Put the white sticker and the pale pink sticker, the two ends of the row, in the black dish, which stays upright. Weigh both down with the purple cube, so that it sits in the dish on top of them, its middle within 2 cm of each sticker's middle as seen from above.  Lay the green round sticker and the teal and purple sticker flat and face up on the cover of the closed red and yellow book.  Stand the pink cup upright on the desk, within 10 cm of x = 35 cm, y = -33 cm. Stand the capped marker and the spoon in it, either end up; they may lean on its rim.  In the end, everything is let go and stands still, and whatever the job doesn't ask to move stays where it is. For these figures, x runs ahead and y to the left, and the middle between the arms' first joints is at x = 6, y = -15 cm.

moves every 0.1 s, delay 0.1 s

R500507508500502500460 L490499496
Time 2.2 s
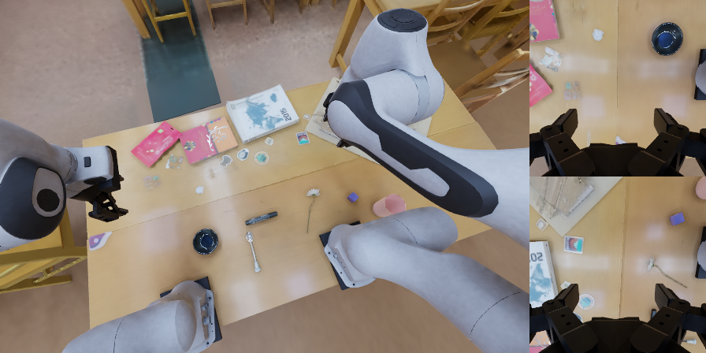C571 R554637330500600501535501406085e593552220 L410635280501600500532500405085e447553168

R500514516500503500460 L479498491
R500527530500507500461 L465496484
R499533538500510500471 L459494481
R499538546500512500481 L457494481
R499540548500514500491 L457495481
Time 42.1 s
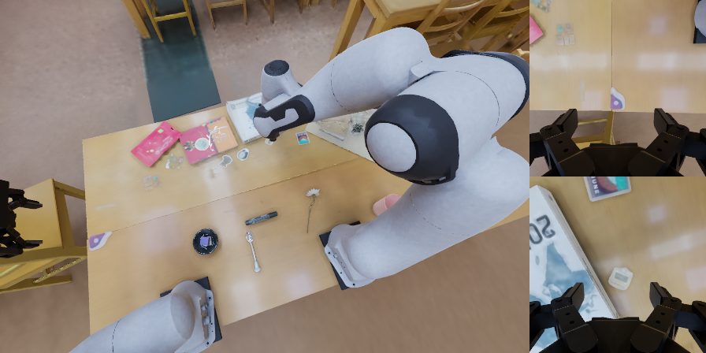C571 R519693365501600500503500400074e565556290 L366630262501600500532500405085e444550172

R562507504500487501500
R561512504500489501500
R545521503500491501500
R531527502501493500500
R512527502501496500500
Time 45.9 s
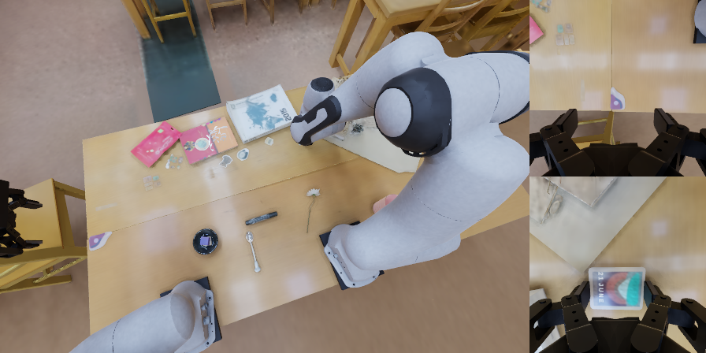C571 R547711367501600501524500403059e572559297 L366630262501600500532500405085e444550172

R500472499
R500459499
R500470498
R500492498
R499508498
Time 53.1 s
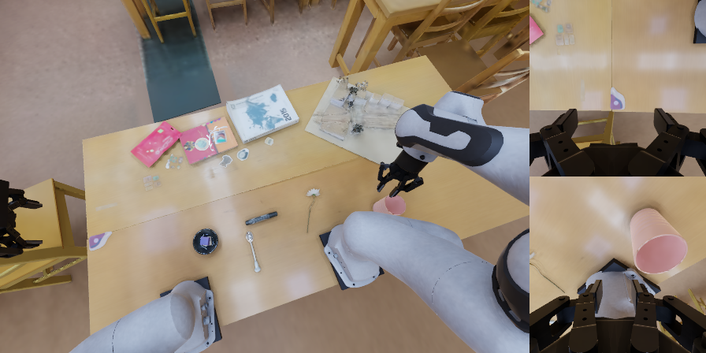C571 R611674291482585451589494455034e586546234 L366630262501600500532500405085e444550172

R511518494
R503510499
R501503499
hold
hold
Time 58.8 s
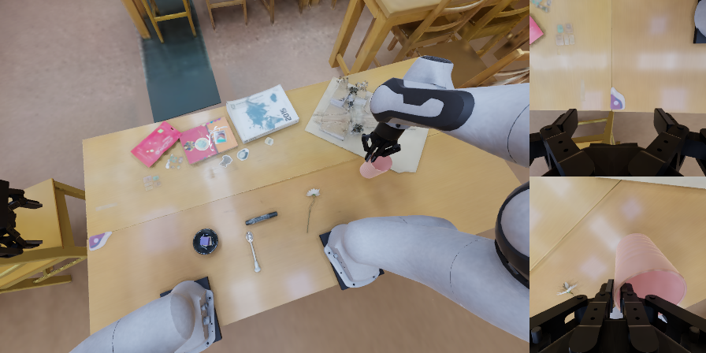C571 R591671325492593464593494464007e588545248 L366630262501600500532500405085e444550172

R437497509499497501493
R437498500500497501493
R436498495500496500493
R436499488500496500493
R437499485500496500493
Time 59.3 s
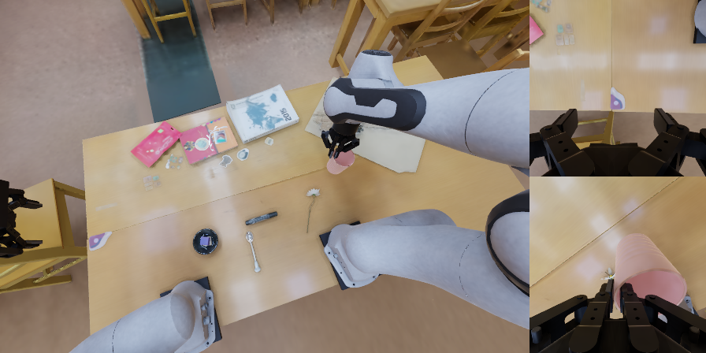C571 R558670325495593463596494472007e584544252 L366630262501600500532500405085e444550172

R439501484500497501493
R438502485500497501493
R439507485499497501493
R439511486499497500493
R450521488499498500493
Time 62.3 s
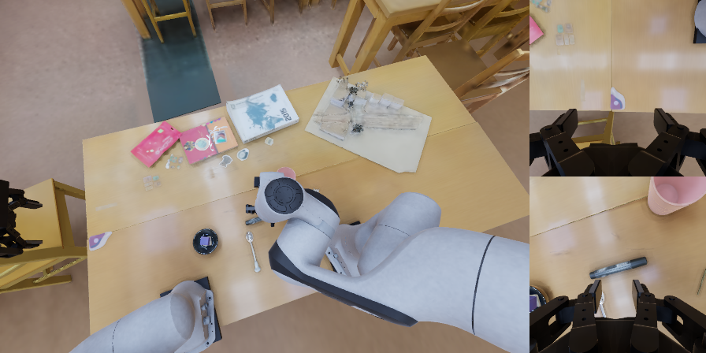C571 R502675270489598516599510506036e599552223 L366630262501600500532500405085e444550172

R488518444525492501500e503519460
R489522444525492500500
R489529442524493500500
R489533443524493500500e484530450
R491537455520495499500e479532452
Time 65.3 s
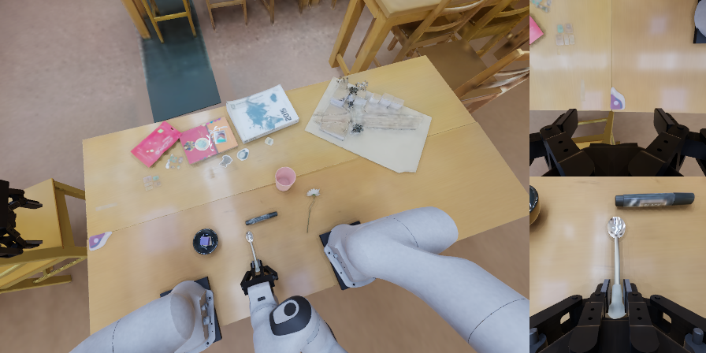C571 R496708234483577562596500527015e586577187 L366630262501600500532500405085e444550172

R500499500500500500485
R501489500500500500485
R500479501
R501471500
R502471500
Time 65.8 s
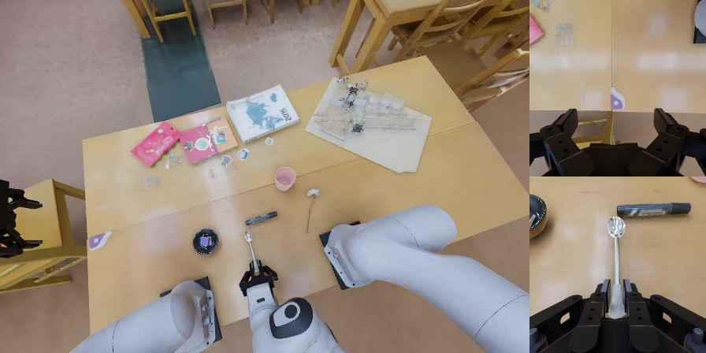C571 R495701234483577562596500527015e590574189 L366630262501600500532500405085e444550172

R501483500
R502495500
R501502501
hold
hold
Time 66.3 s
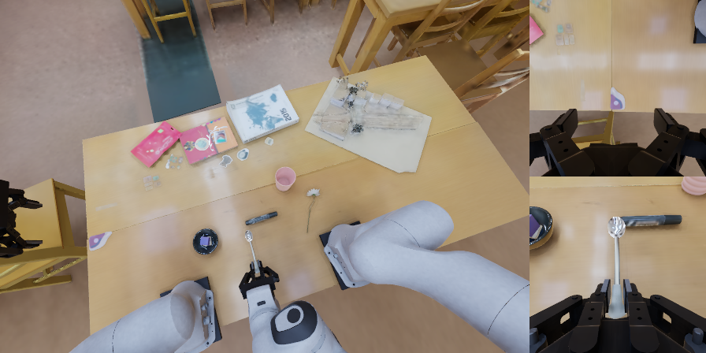C571 R496697234483577562596500527015e594570194 L366630262501600500532500405085e444550172

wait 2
R506493507499498496490
R513486514498496491490
R524473525494493482490
R528464531491490476490
R530456537488488471490
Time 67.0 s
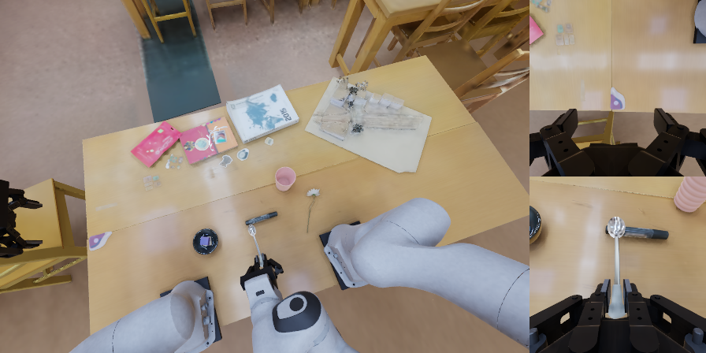C571 R503688243494583556591481537015e596562205 L366630262501600500532500405085e444550172

R531451540486484468490e528479549
R530447545483482465490e524486540
R529443549479481463490e512488534
R523444553476481464490e492486531
R518447554475481466490
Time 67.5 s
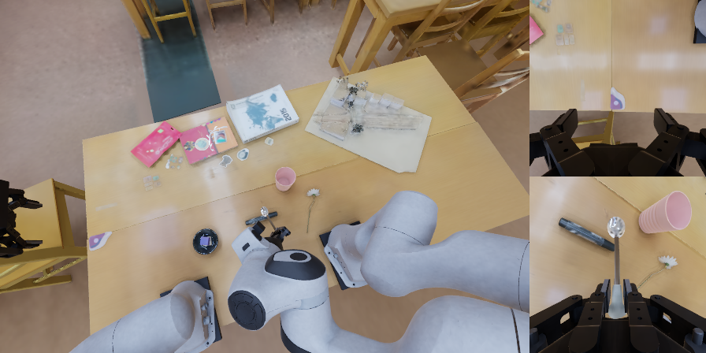C571 R515665264528589536558454567015e599552225 L366630262501600500532500405085e444550172

R513455557475482469490
R508462556475484473490
R506473556475486476490
R507478558475487477490
R506493557477489480490
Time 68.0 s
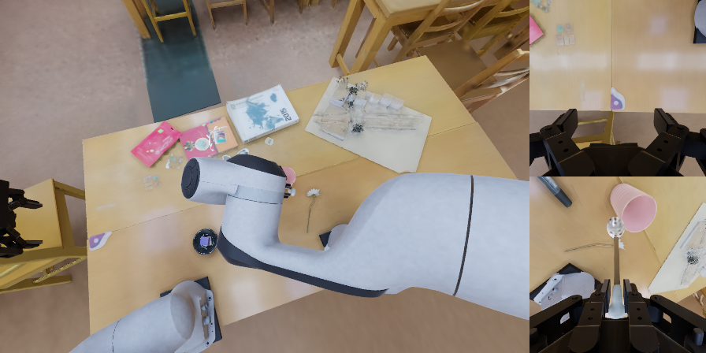C571 R521647295564576511513476596015e580546244 L366630262501600500532500405085e444550172

R505504551480491483490
R503523529487494490490
R501535513494497496490
R500547500
R501553497
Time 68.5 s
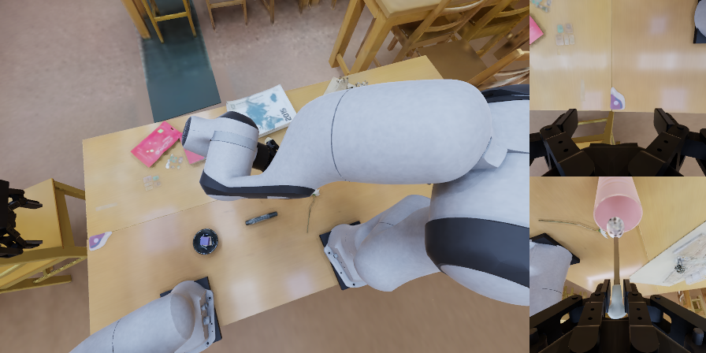C571 R523660310575567503501495600015e561548264 L366630262501600500532500405085e444550172

R501547498
R501536499
R500521499
R500516498
R501509499
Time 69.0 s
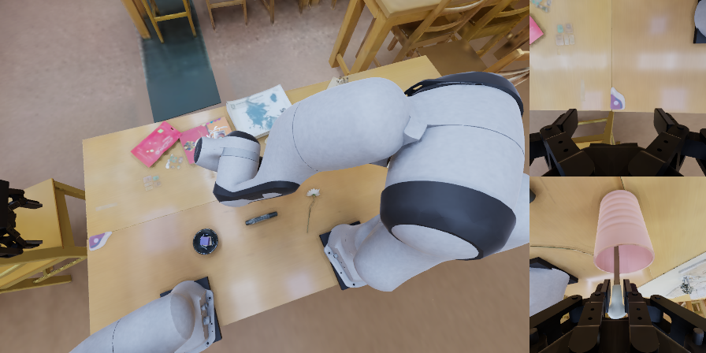C571 R523678309575567502501495600015e555552272 L366630262501600500532500405085e444550172

R501503499
hold
hold
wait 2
R500499499499500499515
R500499499499500499515
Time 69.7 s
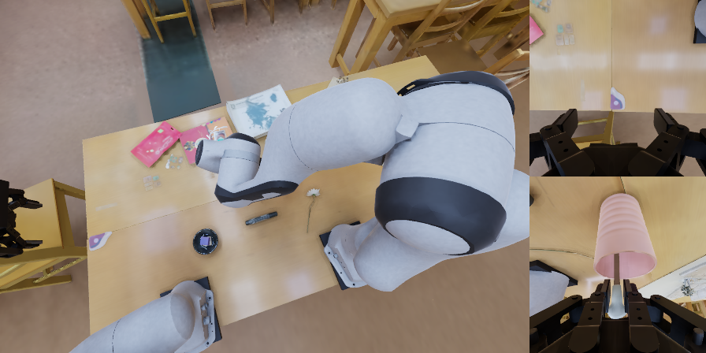C571 R523679309575566503501495600015e554552272 L366630262501600500532500405085e444550172

R499500500500501500515
R499501500500501500507
R497490499
R493479499
R487470494509507501500
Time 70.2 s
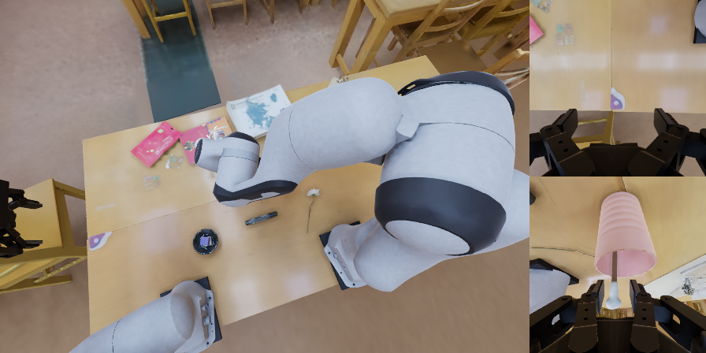C571 R522675309575566502502495600030e554552271 L366630262501600500532500405085e444550172

R484470489518514502500
R481482481524519503511
R479490478526522503511
R480499478526522503508
R481502479527523503500
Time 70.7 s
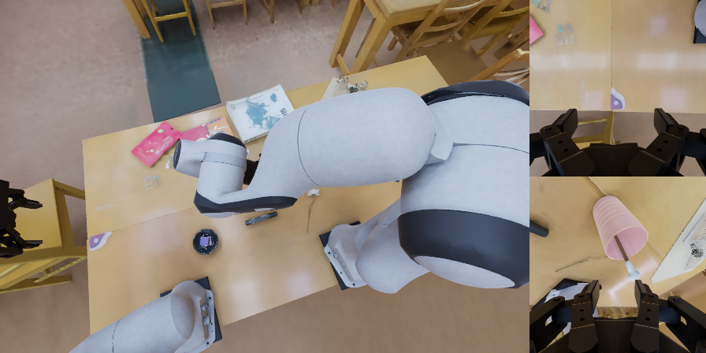C571 R512666300572569505537455582041e556550266 L366630262501600500532500405085e444550172

R482506479527523504500
R483508480527523505500
R484509481527524505500
R484509482526524505500
R484510482526524506500
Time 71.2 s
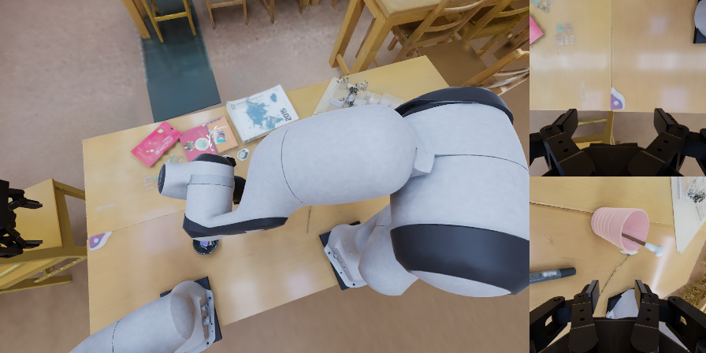C571 R503670290570571509567431526041e552551265 L366630262501600500532500405085e444550172

R485511482526524506500
R486513482525524506500
R486514482525524506500
R486515484525525507500
R487516484525524507500
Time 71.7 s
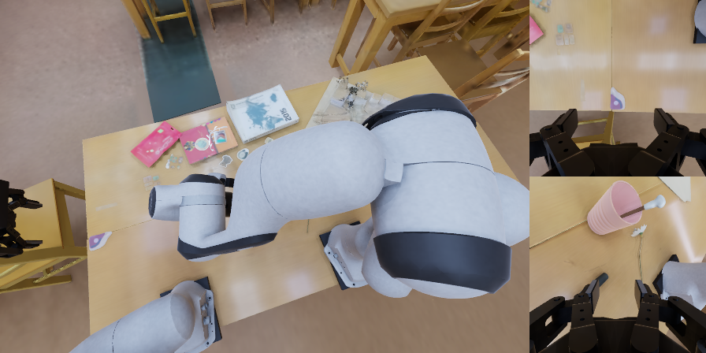C571 R496676280566574513572443460041e546554264 L366630262501600500532500405085e444550172

R487519485525525507500
R487522486525525507500
R489526490524524507500
R491529492524524508500
R493529494520520507500
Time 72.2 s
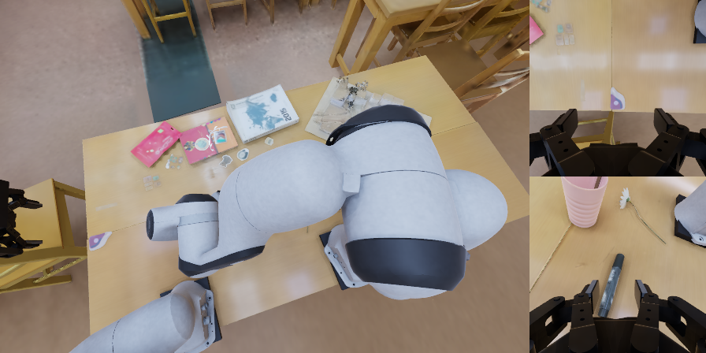C571 R490689273563576517546482413041e538558264 L366630262501600500532500405085e444550172

R495527496516517506500
R497521499511511504500
R497518501506505502500
R498509500502502501500
R498503501
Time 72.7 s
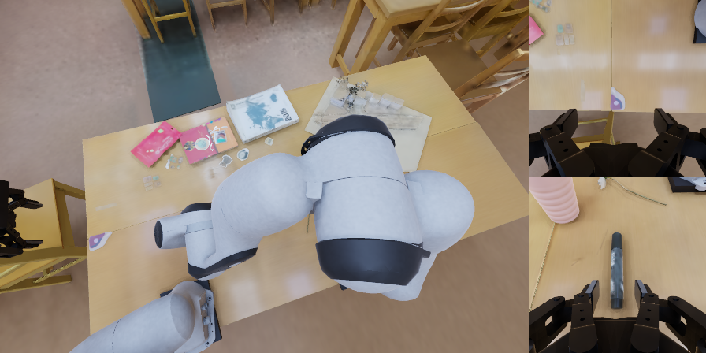C571 R489699271562576519530500405041e532563264 L366630262501600500532500405085e444550172

R499498502
R500499501
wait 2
R501509500
R501519499500499500500
R501525500
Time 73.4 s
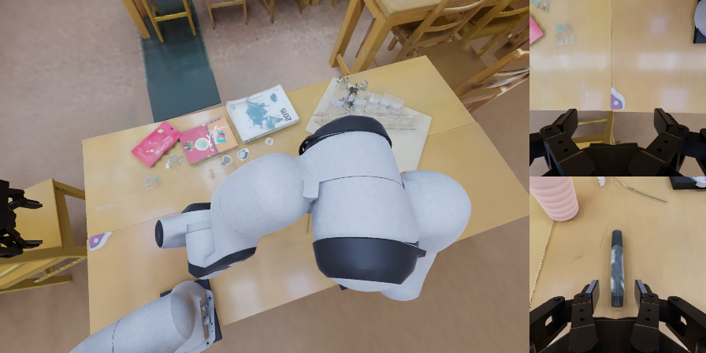C571 R489701272562577519530499405041e531563264 L366630262501600500532500405085e444550172

R501523500
R498511501
R498503501
R498500501501500500460
R500500500501500500460
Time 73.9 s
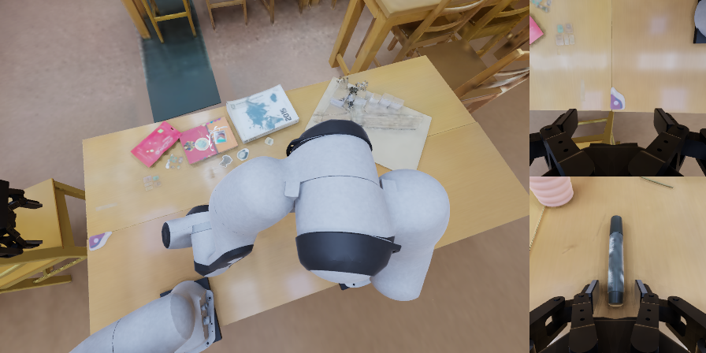C571 R489708271561577519531499405037e527567265 L366630262501600500532500405085e444550172

R500500500501499500463
R500500500501499500473
R500500501500500500482
R500499501500500500482
R500489500500500500482
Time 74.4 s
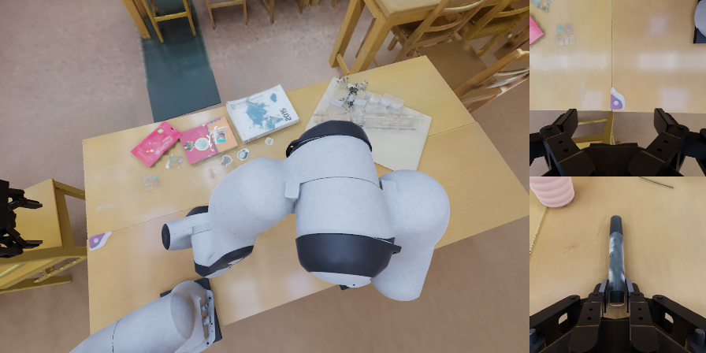C571 R489708272561576520531500405018e528566265 L366630262501600500532500405085e444550172

R500479499
R500470499
R501470499
R502484499
R502496499
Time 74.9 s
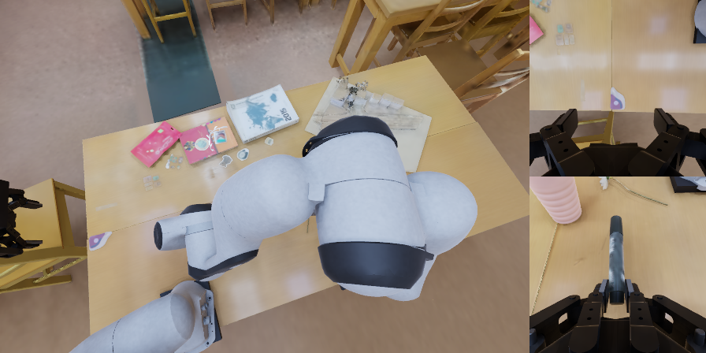C571 R489696272561577521531501405018e533562263 L366630262501600500532500405085e444550172

R501503499
R499502499
hold
hold
hold
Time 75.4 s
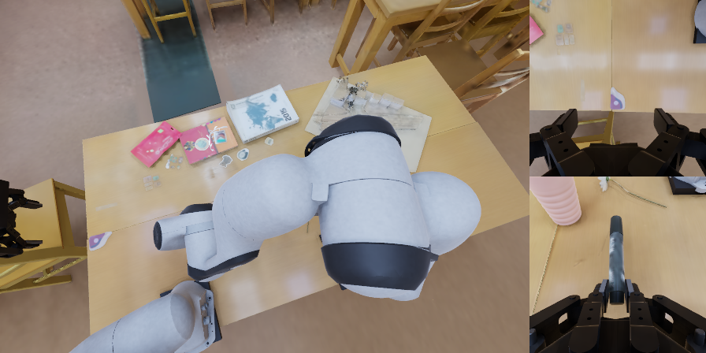C571 R489697272561576520531500405018e536560263 L366630262501600500532500405085e444550172

hold
R502490501494498501490
R503479503488495501490
R506461507480492504490
R509454507474489505490
R513449507470486507490
R514448509469485508490
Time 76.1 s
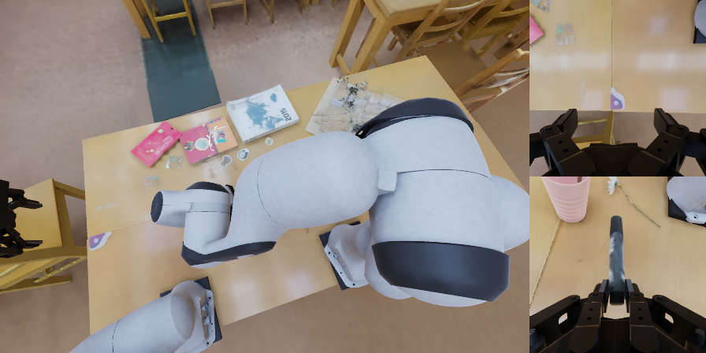C571 R492678275554584499549468419018e551552261 L366630262501600500532500405085e444550172

R515449511469484510490
R516450514469484511490
R518453520470484513490
R519455525471485515490
R522459533471485517490
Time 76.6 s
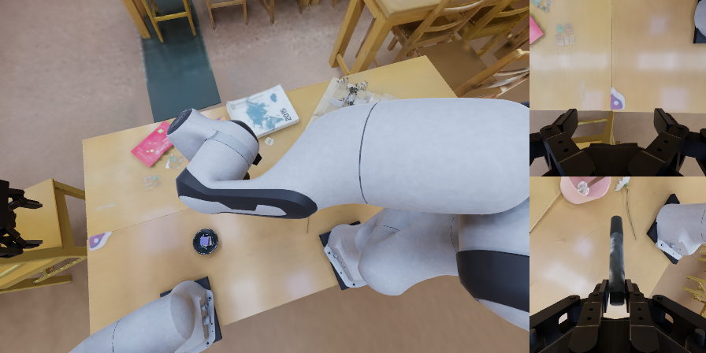C571 R500652284540585465578448464018e569546258 L366630262501600500532500405085e444550172

R524463538472485517490
R525473545473486519490
R525480549473486520490
R525495551475487520490
R524504551478489520490
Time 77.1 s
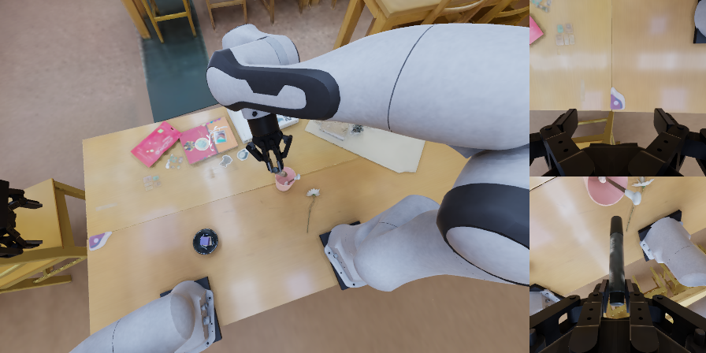C571 R515639308525571434596474508018e569547268 L366630262501600500532500405085e444550172

R518518536483491517490
R515525525486494514490
R506525509493496508490
R500520503498499502490
R498507500
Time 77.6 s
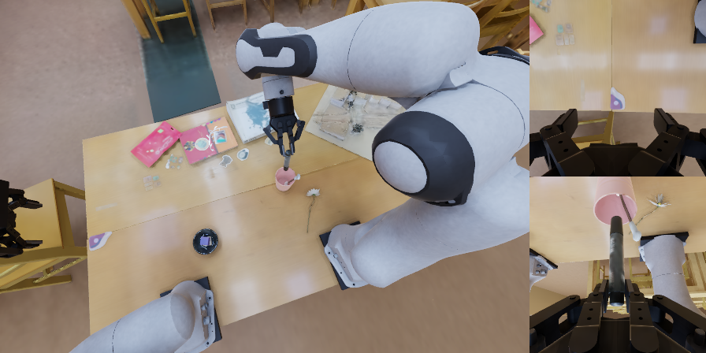C571 R521651319518560422598497521019e563553282 L366630262501600500532500405085e444550172

hold
hold
hold
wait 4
R500510499
R499520497
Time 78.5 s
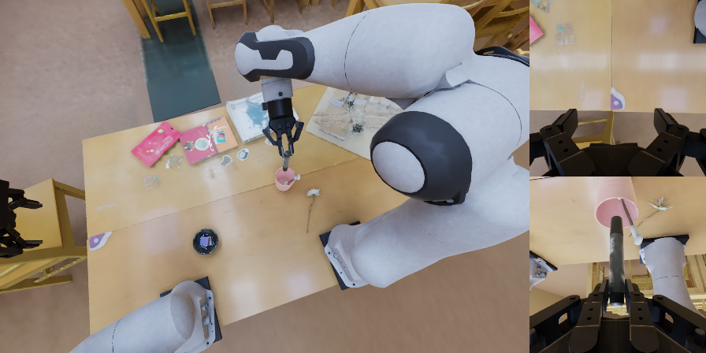C571 R521652319518560422598497521019e561554284 L366630262501600500532500405085e444550172

R499535497
R499542498
R499542499
R499540499
R498530500
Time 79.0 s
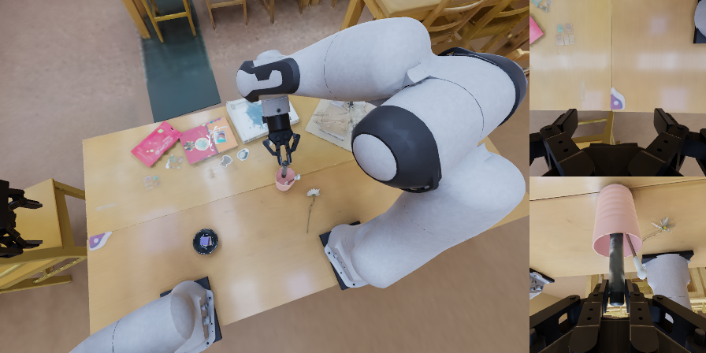C571 R521672318519560423598496521019e557557289 L366630262501600500532500405085e444550172

R498523500
R499516500
R499514499
R499508499
R498503499
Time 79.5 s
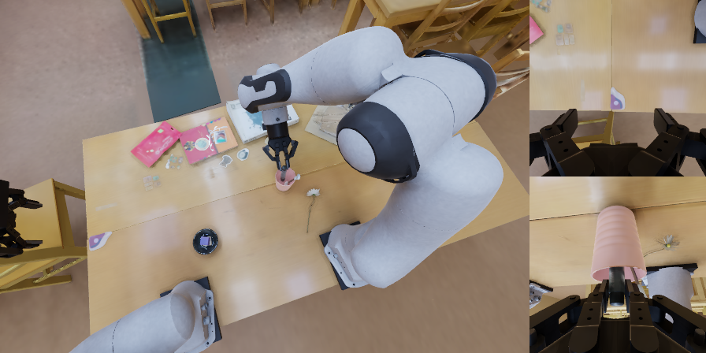C571 R521680318519560423598496521019e555560292 L366630262501600500532500405085e444550172

hold
hold
hold
hold
hold
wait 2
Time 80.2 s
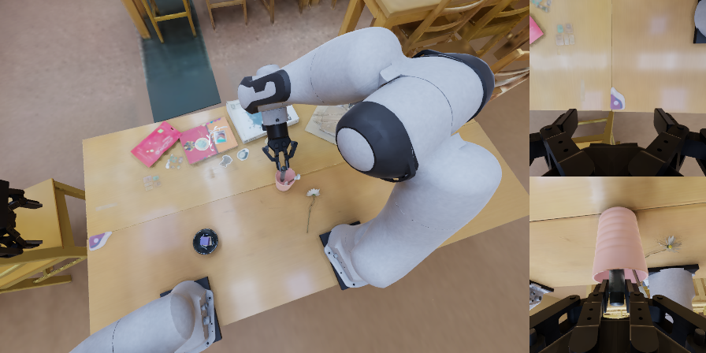C571 R521680318519560422598497521019e554561293 L366630262501600500532500405085e444550172

R500500500500500500514
R500500500500500500511
R500500500500500500511
R500499500
R499493506
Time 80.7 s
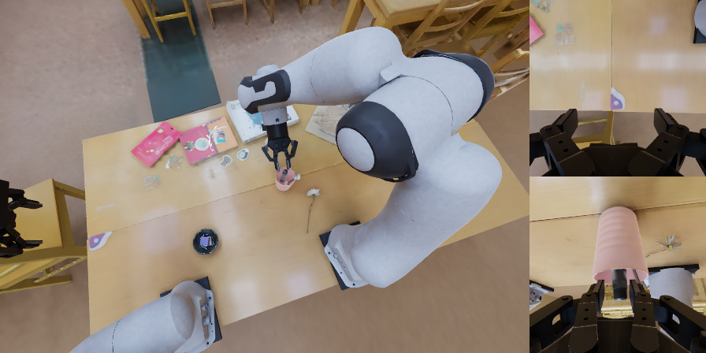C571 R521680318519560422598497521029e555561293 L366630262501600500532500405085e444550172

R497486512
R495474521
R495468526
R496464526
R496463524
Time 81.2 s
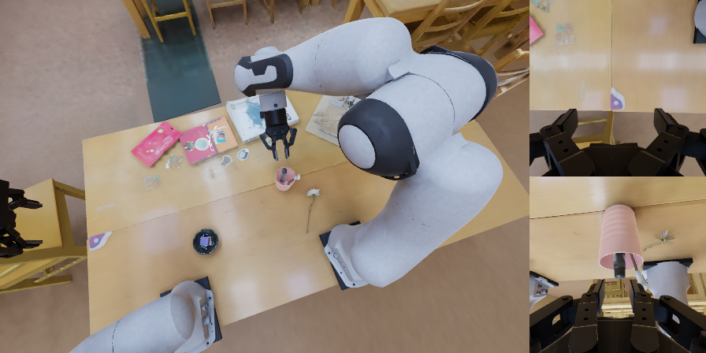C571 R518667328518561422598497520029e556561293 L366630262501600500532500405085e444550172

R497467518
R497469514
R499478509
R500484506
R501493503
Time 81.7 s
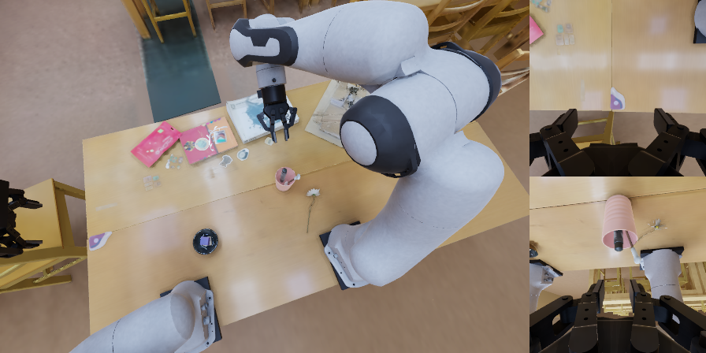C571 R517653334518560422598497521029e557561294 L366630262501600500532500405085e444550172

R501498501
hold
hold
hold
hold
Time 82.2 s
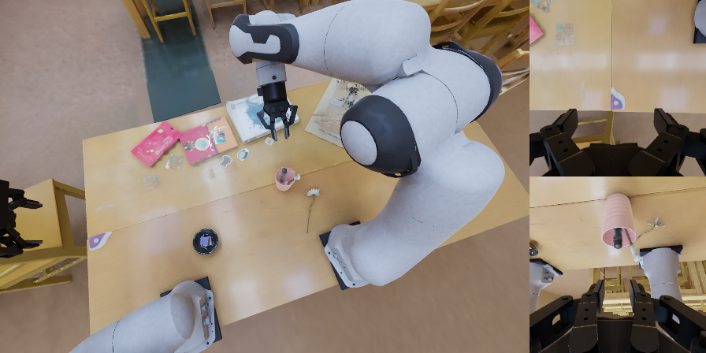C571 R517652334518560422598497521029e557561294 L366630262501600500532500405085e444550172

hold
hold
hold
hold
hold
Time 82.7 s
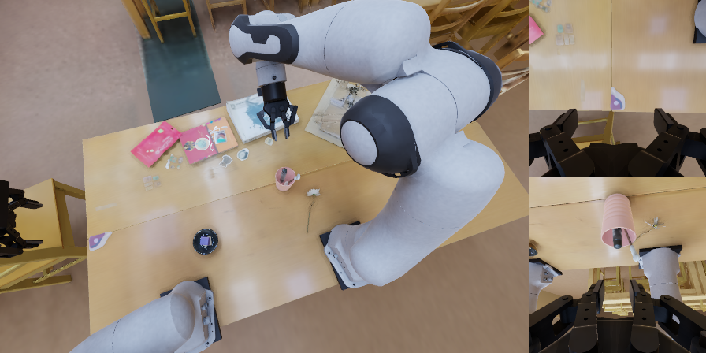C571 R517652334518560422598497521029e557561294 L366630262501600500532500405085e444550172

hold
hold
hold
hold
hold
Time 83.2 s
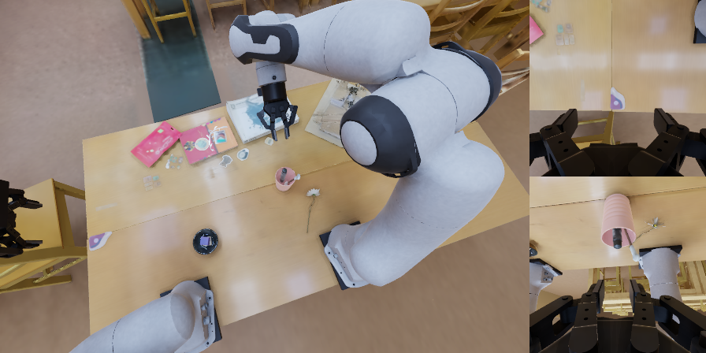C571 R517652334518560422598497521029e557561294 L366630262501600500532500405085e444550172

done
